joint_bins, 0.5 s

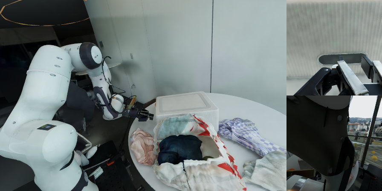R joints 46 40 4 -118 -86 107 -23, 506 259 70, 74 -58 -35, -62 -78 -1, 36. Camera 190 -397 564, 37 84 -39, 86 -47 -20

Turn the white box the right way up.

129 131 127 129 126 127 127 105
